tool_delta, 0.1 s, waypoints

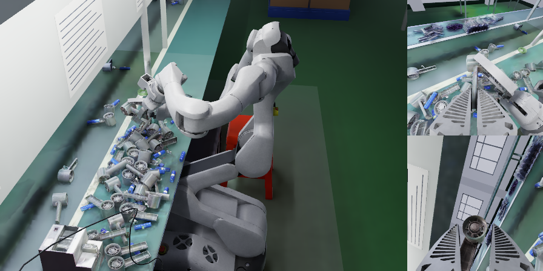R -320 1013 1700, -98 -13 -11, -16 93 34, 77. L -264 1012 1634, -46 78 43, 61 -7 79, 11. Base. Camera 1234, 0 56 83, 100 0 0

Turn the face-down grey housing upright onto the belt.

R502498505501501500467 L502500499500501500489 B500500500
